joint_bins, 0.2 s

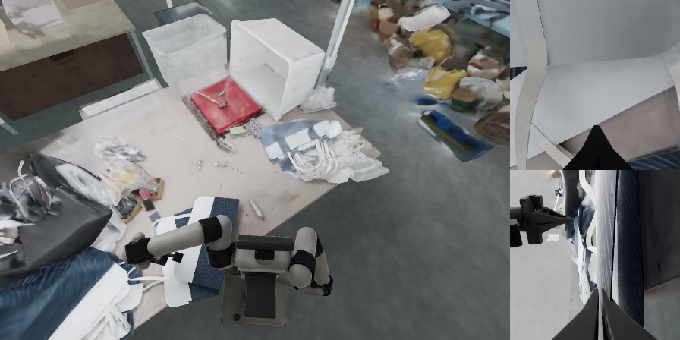R joints 30 41 -63 -102 59 5 -30, 14 186 48, 16 99 0, 1 -1 -100, 2. L joints -41 112 -98 -102 -30 -15 -11, 42 483 112, 1 0 -100, -98 19 -1, 0. Camera -170 41 1405, 50 0 -86, 3 -100 2

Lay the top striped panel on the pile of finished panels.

128 128 128 128 128 128 128 0 128 128 128 128 128 128 128 0
